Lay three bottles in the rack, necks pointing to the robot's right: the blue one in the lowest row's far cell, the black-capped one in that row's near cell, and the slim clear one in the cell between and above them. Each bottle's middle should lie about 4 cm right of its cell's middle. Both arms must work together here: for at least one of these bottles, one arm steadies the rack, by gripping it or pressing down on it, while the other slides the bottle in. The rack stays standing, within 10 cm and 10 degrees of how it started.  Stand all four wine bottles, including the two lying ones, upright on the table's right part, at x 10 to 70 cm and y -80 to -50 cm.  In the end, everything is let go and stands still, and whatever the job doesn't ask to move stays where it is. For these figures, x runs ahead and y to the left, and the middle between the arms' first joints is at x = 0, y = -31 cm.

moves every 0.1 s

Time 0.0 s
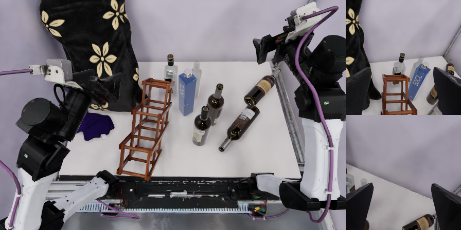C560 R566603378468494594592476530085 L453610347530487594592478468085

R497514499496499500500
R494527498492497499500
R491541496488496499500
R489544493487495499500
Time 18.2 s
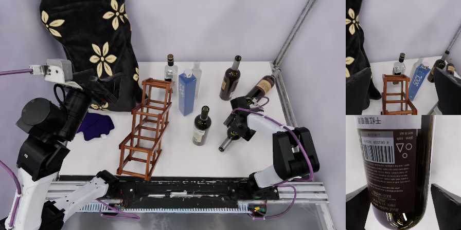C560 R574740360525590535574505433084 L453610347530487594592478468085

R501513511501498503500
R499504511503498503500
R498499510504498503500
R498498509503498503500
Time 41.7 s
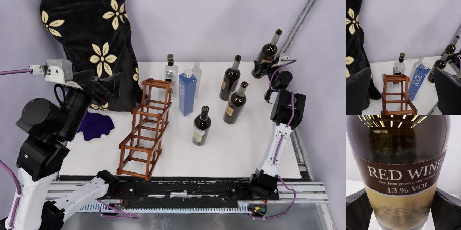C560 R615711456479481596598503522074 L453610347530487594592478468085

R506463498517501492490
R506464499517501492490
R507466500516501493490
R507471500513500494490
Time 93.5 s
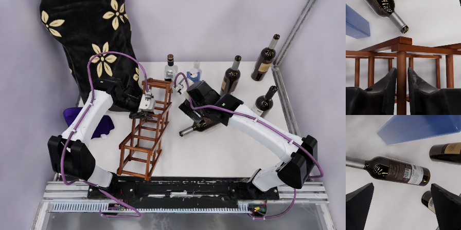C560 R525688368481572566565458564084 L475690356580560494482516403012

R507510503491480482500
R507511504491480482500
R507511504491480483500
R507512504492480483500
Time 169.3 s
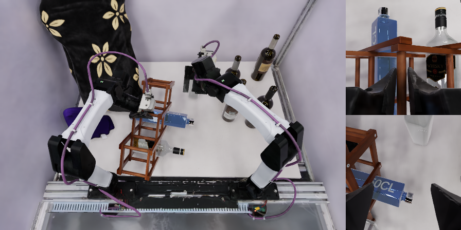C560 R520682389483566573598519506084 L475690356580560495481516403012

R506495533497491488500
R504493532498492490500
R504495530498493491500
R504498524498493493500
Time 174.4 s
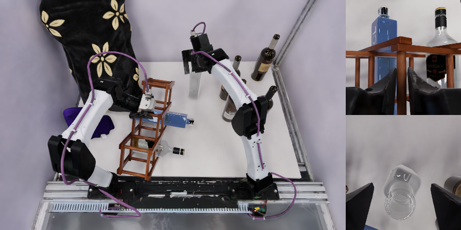C560 R523693424485571569598502519084 L475690356580560495481516403012

R499492505503497501500
R499492504502498500500
R499493503502498500460
R499494502501498500460
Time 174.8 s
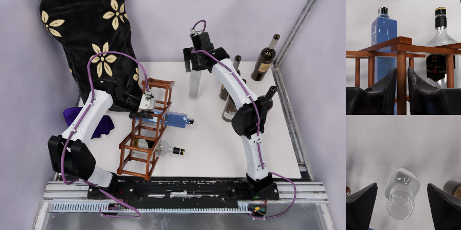C560 R522691425484569571598502521060 L475690356580560495481516403012

R500500499500499499460
R500502499499500500460
R500502499499500500460
R500502499499500500469
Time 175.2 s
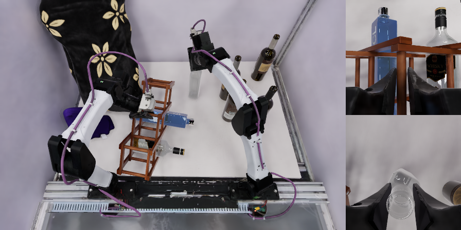C560 R522691425483568571598501522032 L475690356580560495481516403012

R500502499499500500469
R500502499499501500469
R504490490
R506477480
R508468473
R511458466
R509460470
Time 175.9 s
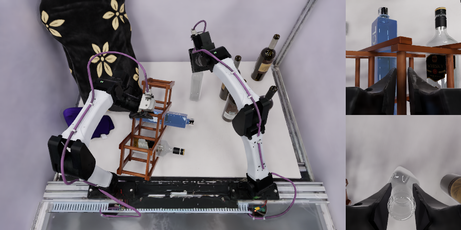C560 R524691421485573567598500522031 L475690356580560495481516403012

R505459478503500502490
R501459487507500504490
R498459493509500505490
R497459495509500505490
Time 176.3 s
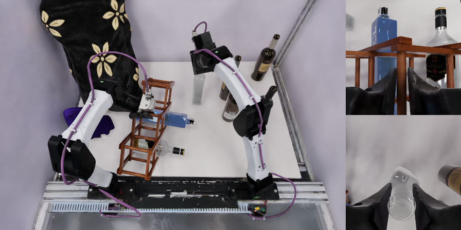C560 R526691418486576564598499522031 L475690356580560495481516403012

R497459495510501505490
R498460496509501505490
R499464498509501505490
R498475500507501503490
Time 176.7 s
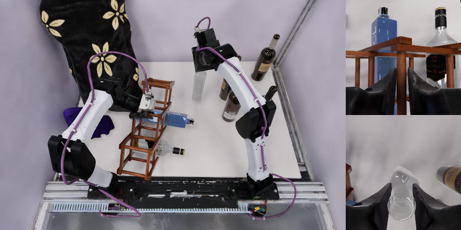C560 R527682416484571568598501521031 L475690356580560495481516403012

R497488503504501502490
R496500505
R497505506
R498507506
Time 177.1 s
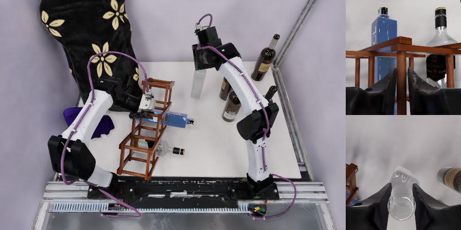C560 R526678415483569570598502521031 L475690356580560495481516403012

R499507506
R499507506
R499508505
R499508504
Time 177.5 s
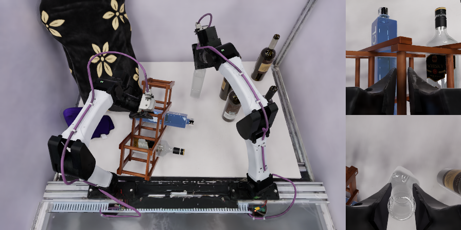C560 R526678417483569571598502521031 L475690356580560495481516403012

R500507502
R501505500
hold
hold
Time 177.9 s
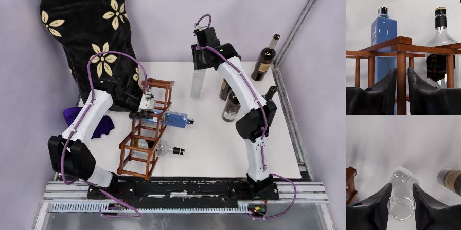C560 R525680417484569570598502521031 L475690356580560495481516403012

hold
R500495495500501506490
R500489491500502511490
R504481482499504519490
R507468471499504525490
R514454464501506530490
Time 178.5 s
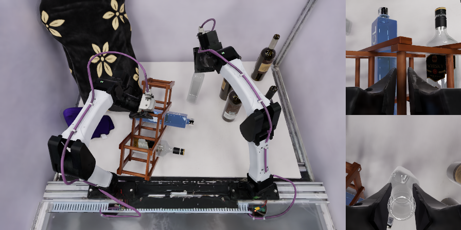C560 R526681413479570568598514516031 L475690356580560495481516403012

R518446462503507532490
R517449462503507533490
R513458462502505532490
R510468461500504532490
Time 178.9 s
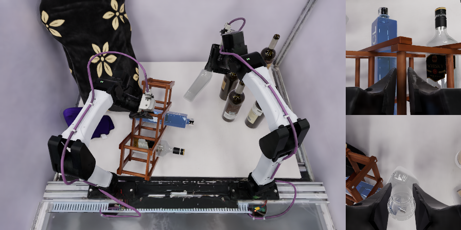C560 R534668402471561573593537506031 L475690356580560495481516403012

R508473459499503532490
R508476457498503533490
R507475455499503533490
R505478454499503533490
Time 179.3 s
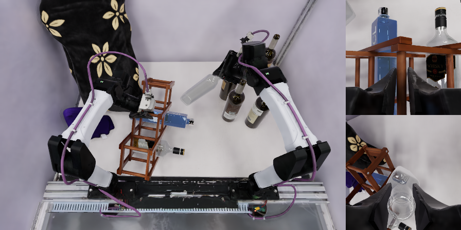C560 R541664390463555575581558497031 L475690356580560495481516403012

R503482453499502533490
R497486465499500527490
R495493465498499527490
R494498465498499527490
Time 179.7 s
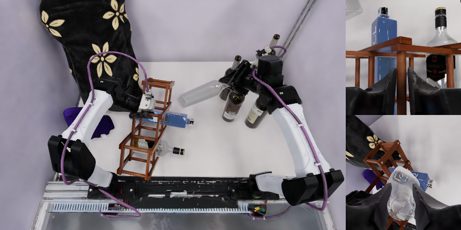C560 R544662378458547578567573492031 L475690356580560495481516403012

R494501470497498524490
R494505466497498525490
R491505466498498527490
R490508471498497524490
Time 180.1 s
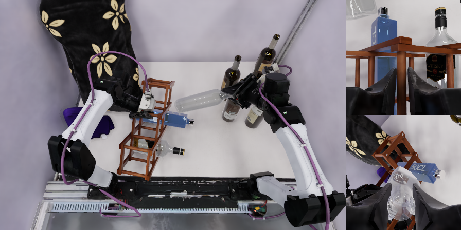C560 R546666369454541579553584487031 L475690356580560495481516403012

R489513470496497525490
R488514474497496526490
R489514479498496524490
R490520480497496524490
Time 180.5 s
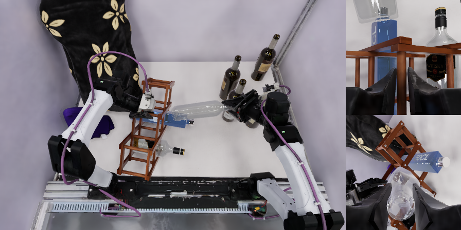C560 R545674361450536579539591483031 L475690356580560495481516403012

R489521483497495526490
R489517487498495523490
R491521488497495521490
R491517490498495519490
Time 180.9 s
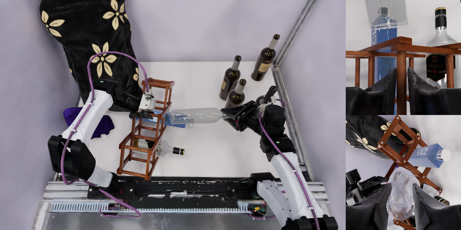C560 R545684358447531579524595479031 L475690356580560495481516403012

R492518490498496518490
R493515490498496515490
R493510491498495512490
R494507491499495510490
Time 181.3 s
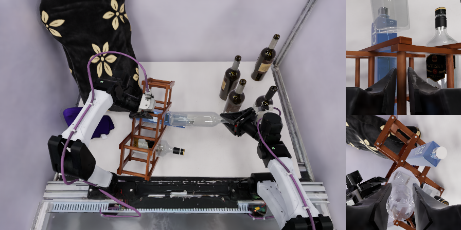C560 R545690357446529579517596476031 L475690356580560495481516403012

R494508491498495508490
R494509491498495508490
R494509491497495507490
R494509491497495507490
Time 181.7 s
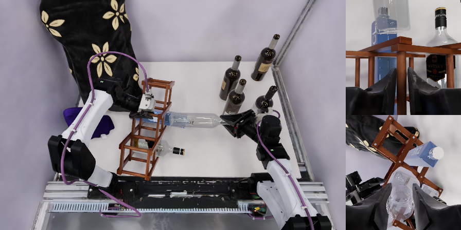C560 R545693357446529579515596476031 L475690356580560495481516403012

R494508491497495507490
R494509491497496507490
R494507491497496507490
R494505492497495506490
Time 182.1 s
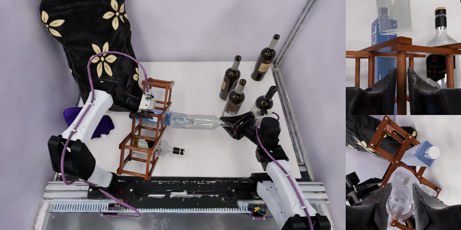C560 R546696356447530579515596474031 L475690356580560495481516403012

R494502493498495506490
R494501493498495506490
R494501493498495506490
R494501493498495506490
R494501493498495506490
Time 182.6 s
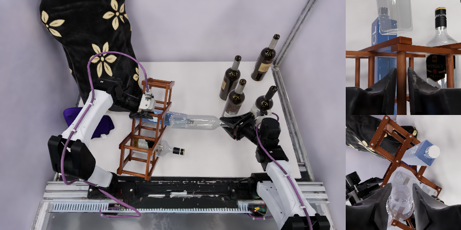C560 R545696356446529579513596474031 L475690356580560495481516403012

R494500494498496505490
R495499495499496503490
R497499497499497502490
R498500498
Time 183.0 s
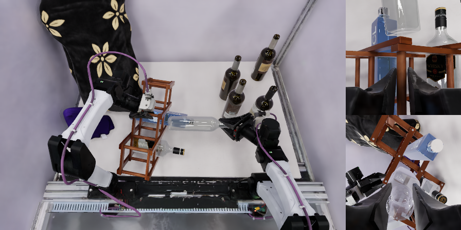C560 R544696354442527576510596474031 L475690356580560495481516403012

hold
R501502501
R501502501
R501502501
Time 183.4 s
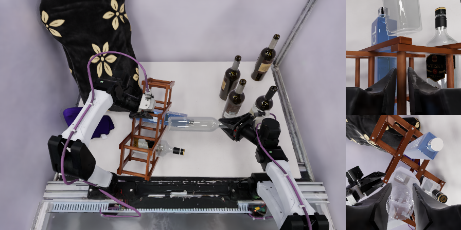C560 R544696354441527576510596473031 L475690356580560495481516403012

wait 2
R498501502501500498490
R495500503503498498490
R493500504504497497490
R492498505506497497490
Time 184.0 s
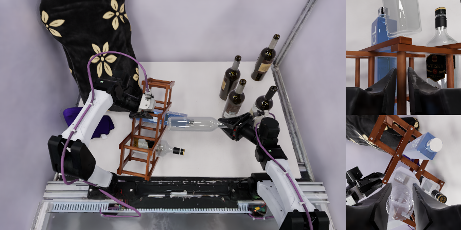C560 R543697355440528575510596472031 L475690356580560495481516403012

R493497503506497497490
R496496503506499497490
R498497503505500497490
R499498502504500497490
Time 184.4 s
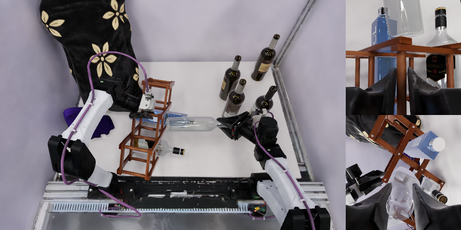C560 R542696355439526574511596475031 L475690356580560495481516403012

R499499502503500497490
R500499502503500497490
R498498504502501499490
R496496505501503500490
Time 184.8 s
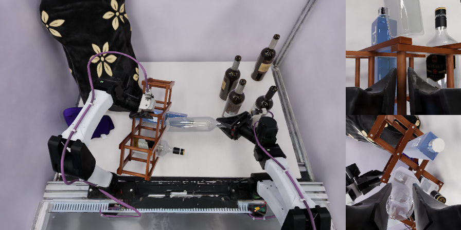C560 R541696355439526575513596476031 L475690356580560495481516403012

R494494506500504502490
R496494506500504503490
R497493507500504503490
R497493507500504503490
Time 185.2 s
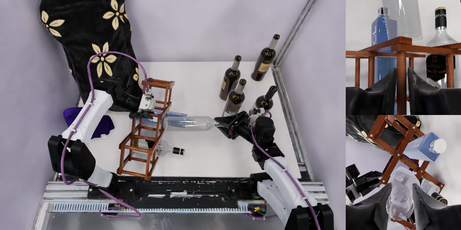C560 R539696356440526575513596477031 L475690356580560495481516403012

R496494506500503503490
R494494504500503503490
R494494504500503503490
R493495504500503503490
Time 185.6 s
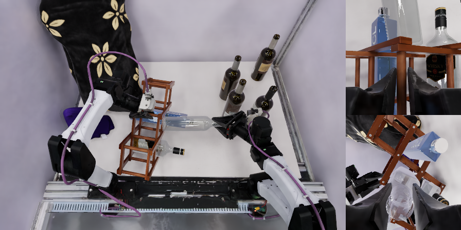C560 R537696356440527575513596476031 L475690356580560495481516403012

R493496505499503504490
R494497505499504504490
R494497505500504504490
R494497504500505504490
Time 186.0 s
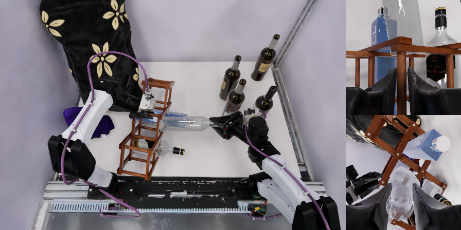C560 R534697356440527575512596475031 L475690356580560495481516403012

R494498504500505504490
R494499504500505504490
R495498504500505504490
R495497504501505504490
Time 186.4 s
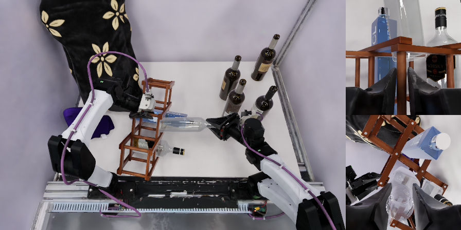C560 R531699356440528575512596474031 L475690356580560495481516403012

R495496505501505505490
R494495505502506505490
R494494505502506505490
R494493505502506506490
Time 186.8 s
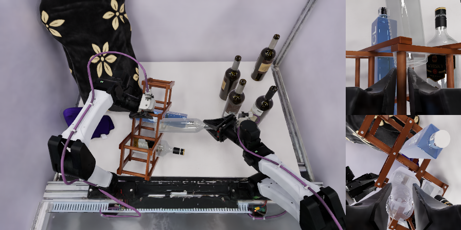C560 R528700355441528576511596473031 L475690356580560495481516403012

R495491506502506506490
R495491506503507507490
R496490506503506506490
R495489506503506507490
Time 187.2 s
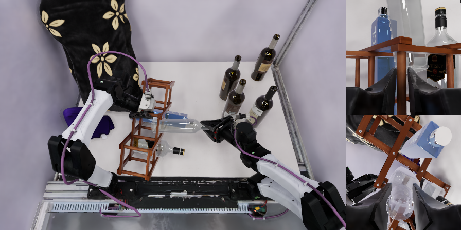C560 R525701355442528576510596473031 L475690356580560495481516403012

R495488506503506507490
R494488506503507508490
R494488506503507508490
R494488506503507508490
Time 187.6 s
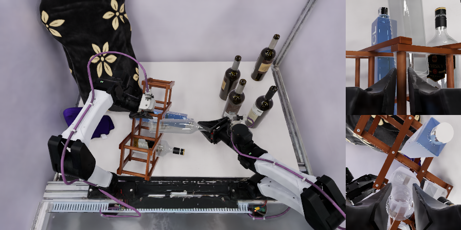C560 R522702354443528577508596472031 L475690356580560495481516403012

R496486507504507508490
R496485507504507508490
R496485507504508509490
R495485507504508509490
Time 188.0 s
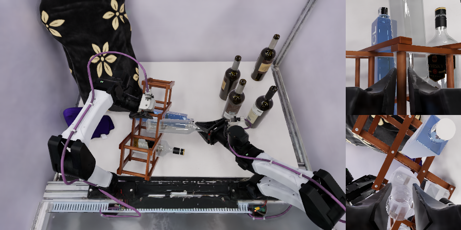C560 R520703354444527578506596472031 L475690356580560495481516403012

R495485507504508509490
R495484507504508510490
R497482508505508510490
R497481508505508510490
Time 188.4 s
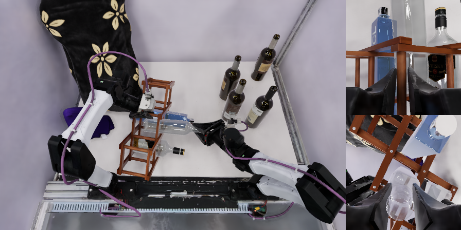C560 R517704353445526579504596471031 L475690356580560495481516403012

R496480508505508510490
R495479508505508511490
R495479508504508511490
R495477509505508512490
